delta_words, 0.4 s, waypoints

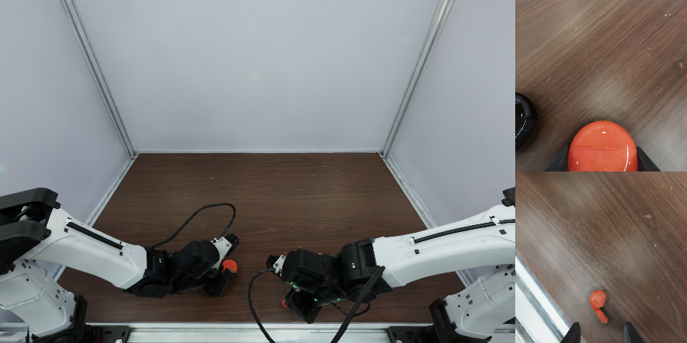R 82 609 255, -36 91 23, 62 5 78, 35. L -90 640 346, 48 72 50, 72 0 -69, 50. Camera 655, 0 64 77, 100 1 0

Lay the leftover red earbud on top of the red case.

R left 6 down 9 ccw 1 tipright 2 close 1 L left 1 down 1 near 1 tipaway 0 open 14
